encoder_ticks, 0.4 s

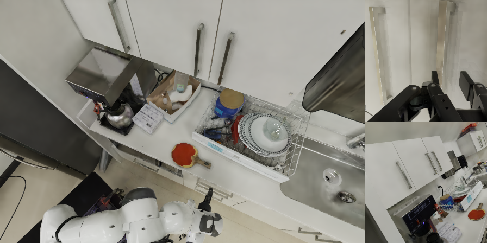R joints -36 58 -6 -105 115 127 -71, 557 -314 -91, 81 23 -54, 52 14 84, 34. Camera 338 -293 1185, 34 29 -89, 64 -77 -1
1637,2711,1976,859,3354,3489,1237,34

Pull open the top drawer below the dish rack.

1662,2762,1981,929,3364,3526,1257,34
